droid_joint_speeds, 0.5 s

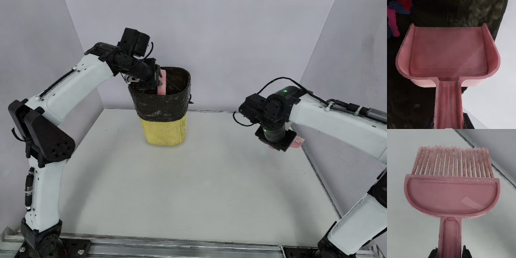R joints 39 94 88 -80 36 82, 297 -288 228, 41 -42 -81, -70 -72 2, 21. L joints -30 120 137 -56 -5 -110, 492 136 344, 72 -31 -62, 66 1 75, 25. Camera -161 -12 682, 75 1 -66, 3 -100 2

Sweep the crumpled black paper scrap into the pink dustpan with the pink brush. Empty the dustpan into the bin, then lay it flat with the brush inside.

[0.00, 0.00, 0.00, 0.00, 0.00, 0.00, 1.00, -0.14, -0.18, -0.17, 0.22, 0.02, 1.48, 1.00]
